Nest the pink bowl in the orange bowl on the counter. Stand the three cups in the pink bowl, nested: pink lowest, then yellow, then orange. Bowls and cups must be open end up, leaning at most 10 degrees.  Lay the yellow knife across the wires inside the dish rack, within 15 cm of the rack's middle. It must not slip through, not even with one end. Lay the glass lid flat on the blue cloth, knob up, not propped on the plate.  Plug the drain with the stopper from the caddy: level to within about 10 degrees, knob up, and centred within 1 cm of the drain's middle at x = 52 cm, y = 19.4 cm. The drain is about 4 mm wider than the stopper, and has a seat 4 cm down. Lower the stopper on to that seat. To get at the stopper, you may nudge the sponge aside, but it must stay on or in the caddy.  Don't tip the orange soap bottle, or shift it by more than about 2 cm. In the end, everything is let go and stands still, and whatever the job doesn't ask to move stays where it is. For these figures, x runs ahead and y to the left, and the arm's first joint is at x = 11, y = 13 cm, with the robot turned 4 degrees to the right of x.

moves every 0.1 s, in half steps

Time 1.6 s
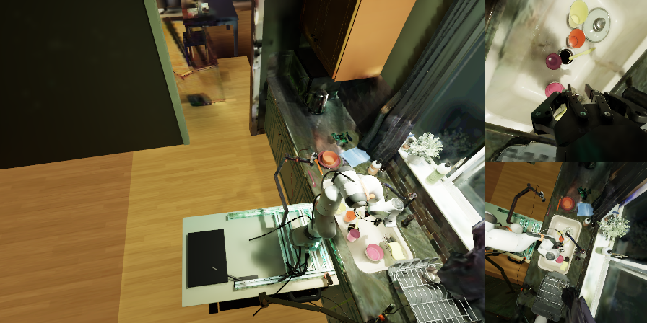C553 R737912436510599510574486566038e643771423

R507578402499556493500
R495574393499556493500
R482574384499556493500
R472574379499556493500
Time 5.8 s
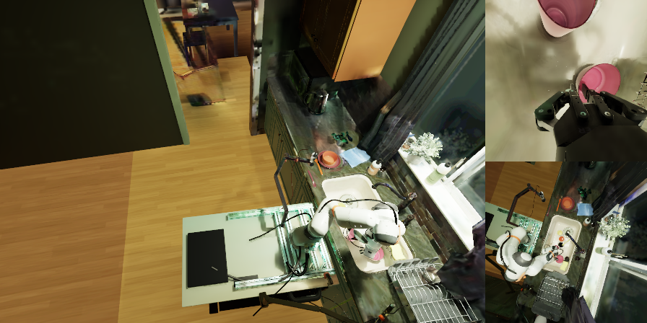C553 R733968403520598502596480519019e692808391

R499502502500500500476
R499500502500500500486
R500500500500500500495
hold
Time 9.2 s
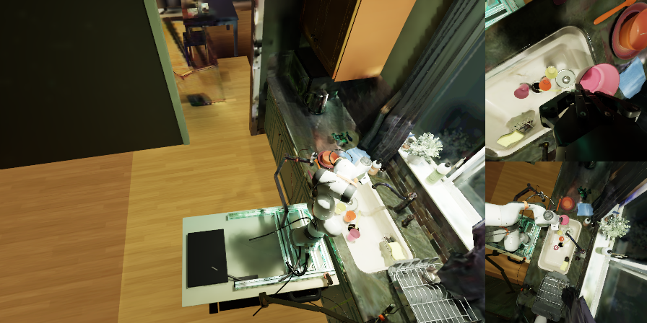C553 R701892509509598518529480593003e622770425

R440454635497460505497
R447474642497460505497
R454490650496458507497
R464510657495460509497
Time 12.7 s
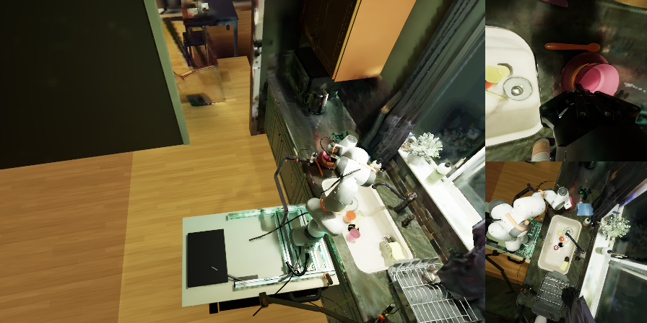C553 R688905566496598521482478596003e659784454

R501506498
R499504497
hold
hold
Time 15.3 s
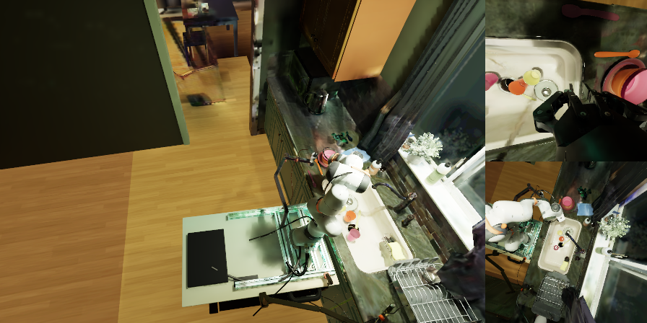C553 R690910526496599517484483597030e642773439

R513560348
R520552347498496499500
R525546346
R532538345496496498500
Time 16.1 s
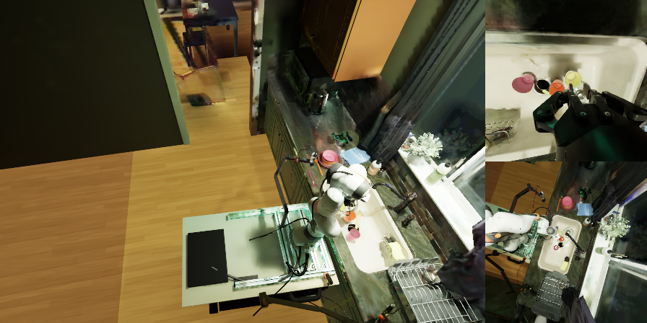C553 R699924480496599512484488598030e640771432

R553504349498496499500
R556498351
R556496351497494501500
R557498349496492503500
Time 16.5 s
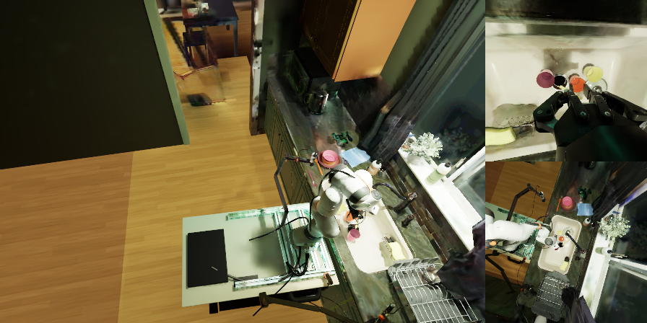C553 R709925457498599510485489598030e641771427

R555500350496492503500
R554522356498492504500
R553546365498494504500
R547590394497494505500
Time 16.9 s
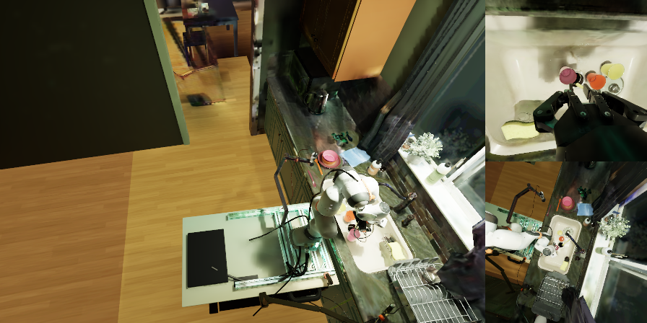C553 R715926435499600509485491598030e646772423

R543628419497492505500
R532644453499492506500
R524648476501494507500
R521610495502496505500
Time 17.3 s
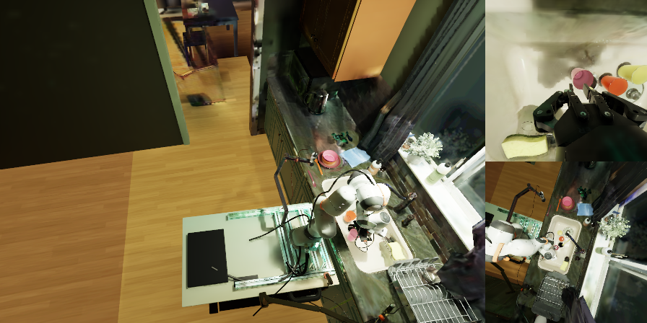C553 R717942426497600506483494598030e665778423

R520572506503496504500
R519538508
R519516508504496500500
R517508507505496498500
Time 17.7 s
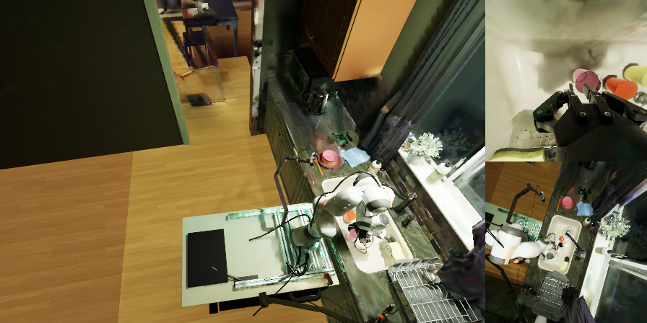C553 R718948426496600506483494598030e673783423

R512506507
R509508505
R504508500
R502508501
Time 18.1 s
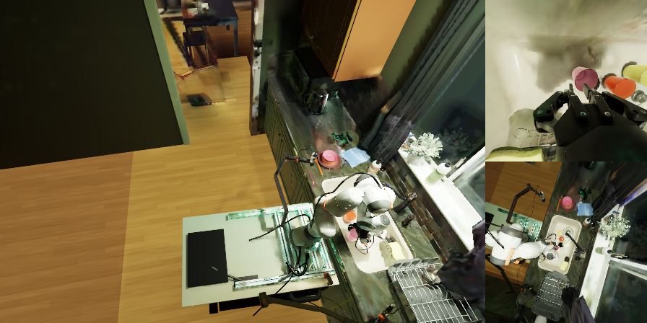C553 R720949427496600508482492598030e674784422

R500506500
hold
hold
hold
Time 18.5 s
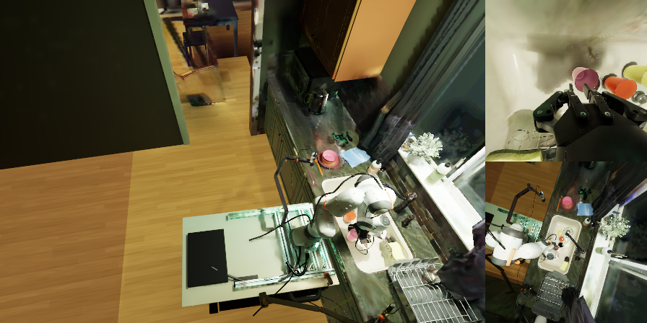C553 R720950427496600508481491598030e676784422

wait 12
R496516500498502504500
R494536499496502507500
R493548501494502511500
R495558502494502511500
R499558502494502511500
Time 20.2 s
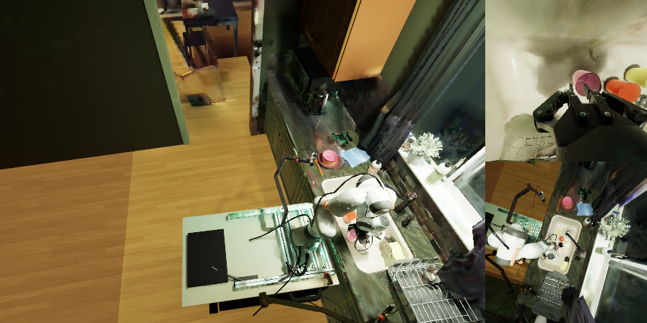C553 R718954427493599507482492598030e679787423

R504554502495502509500
R505544498496502507500
R508534498495502504500
R508524498
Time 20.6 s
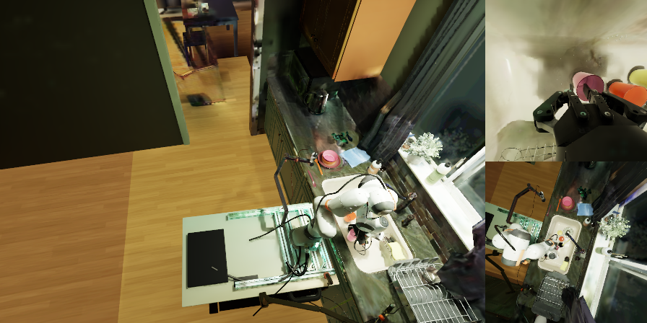C553 R717958427490599507482492598030e683790424

R508518498
R507514499
R506512497
R505510498
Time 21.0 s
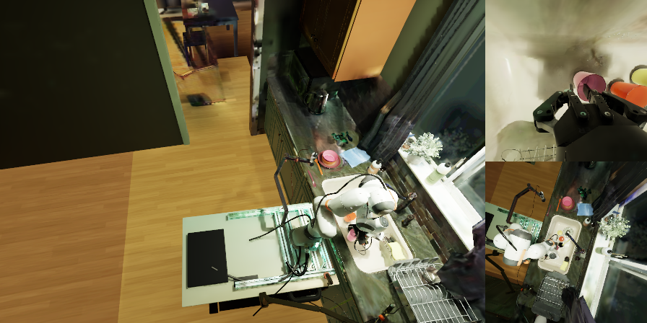C553 R718959427490599506483493598030e684791424

R504508497
R503506499499500502469
R500504500499498502469
R500502500500498500472
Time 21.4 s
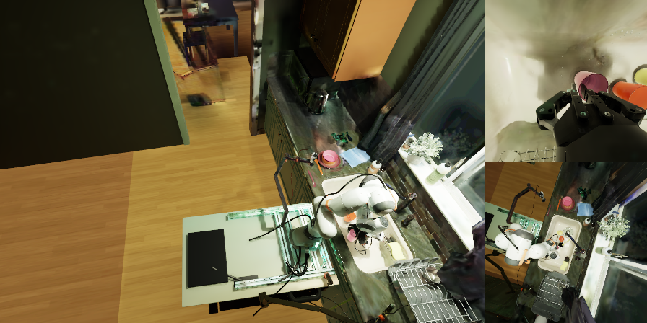C553 R719961427489599504483494598013e685792425

R497500501500500500482
R497498501500500500492
hold
hold
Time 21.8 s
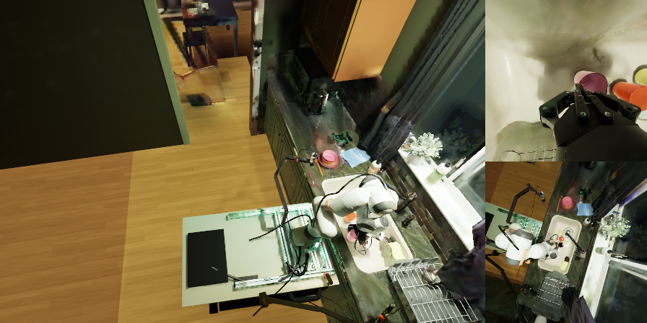C553 R719961427489599504482494598004e685792425

R497472501
R496444500
R493398501
R487358502
R480328512
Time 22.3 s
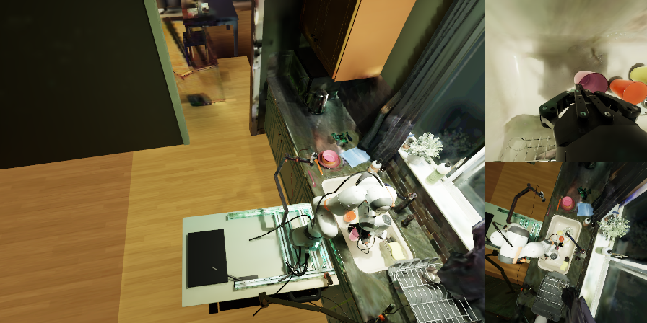C553 R721951426489599503482495598004e677786426

R472312523
R458322553
R450338578
R441370607505500498496
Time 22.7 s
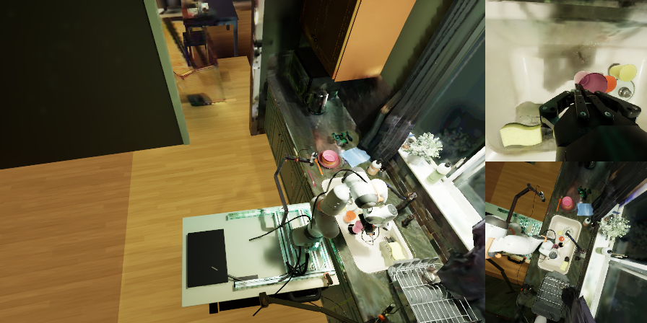C553 R719928434489599504482494598004e654774424

R438396626
R437416636
R439424637504500497496
R441422636
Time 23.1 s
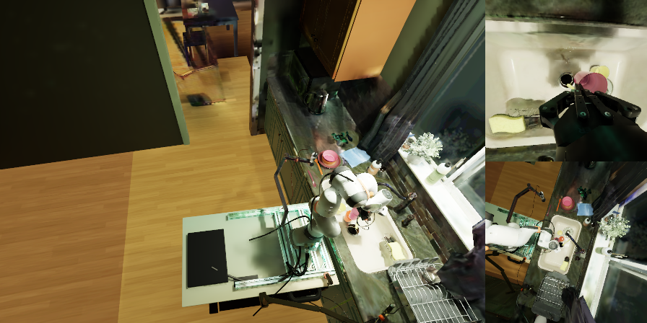C553 R713917454491600504481494598004e639770423

R441418632505502498496
R443412628506502501496
R447404626506502501496
R451396623506502501496
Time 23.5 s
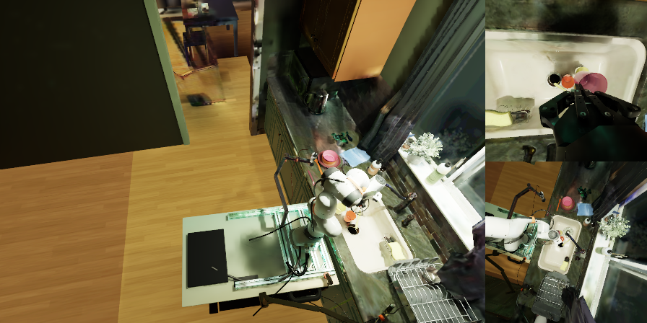C553 R706906473493600506481493598004e629770422

R451390621
R450390620504502500496
R449392622
R449406629504502500496
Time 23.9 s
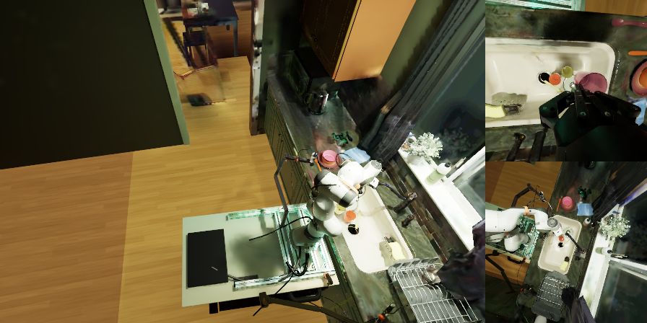C553 R701891491496600507481492598004e622770421

R453418636
R455436644
R459450650504500505496
R463470659503500506496
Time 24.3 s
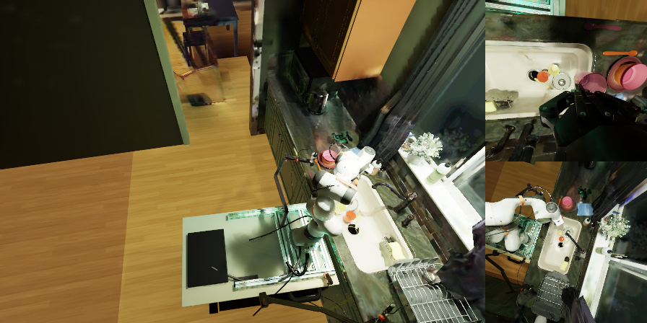C553 R696881511499600509482491598003e622770423

R466484663502500508496
R471498666501500507496
R477504667499500506496
R483512670500498504497
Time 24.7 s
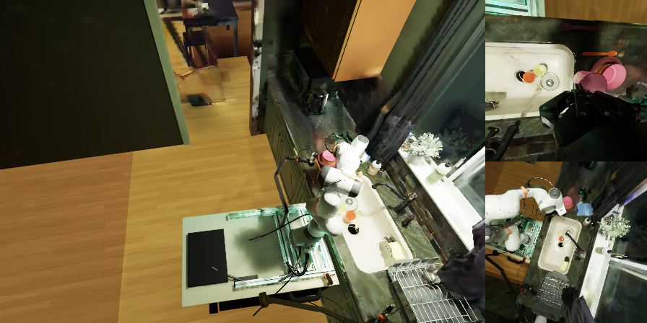C553 R691879533499599510482490598003e631771432

R485514673
R485516673503498504497
R484516675
R487514656
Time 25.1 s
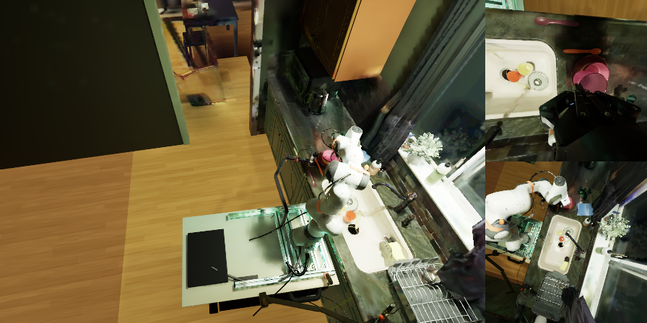C553 R688881556500599511482489598003e644775444

R489512637
R492508591
R494502554
R496496525
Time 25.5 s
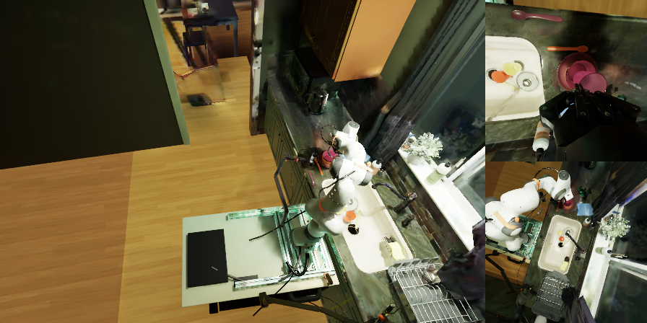C553 R688884569499599513482487598003e652780453

R496490512
R493488505
R493490505
R494496503
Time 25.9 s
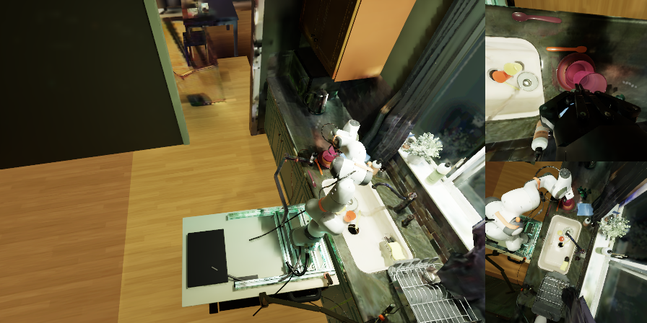C553 R687882570498599511482488598003e653781453

R495502502
R498504499
R501504498
hold
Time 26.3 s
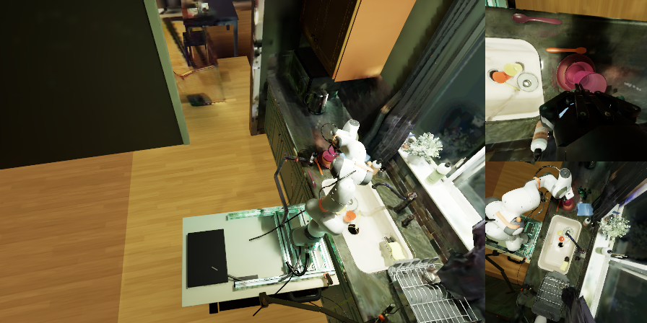C553 R687883570497599511481489598003e653781454

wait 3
R504518505502500501497
R505536507504500502497
R504556509
R504572509
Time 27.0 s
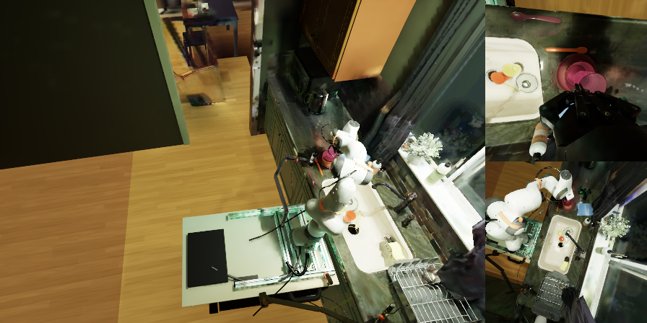C553 R687886571496599511481489598003e655782455

R503574506
R504572502
R503558499
R503548499
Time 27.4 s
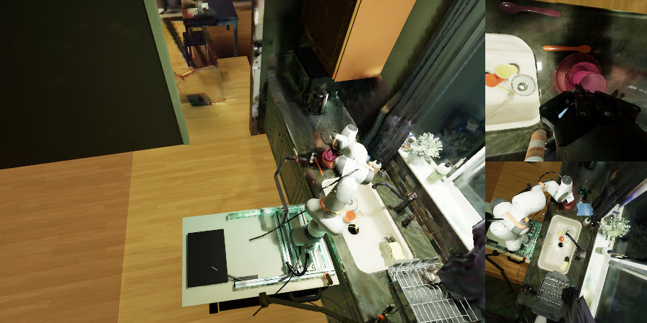C553 R687896571495599511481488598003e658785458

R501530498
R501518498
R501508498
R502504496
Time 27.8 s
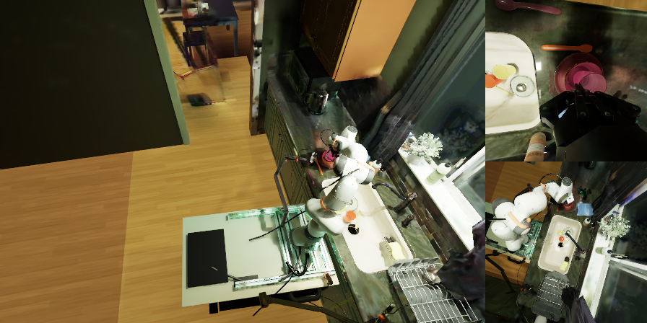C553 R687899572495599511481488597003e659786459

R502504496
R500504496
R498502495
R498498495
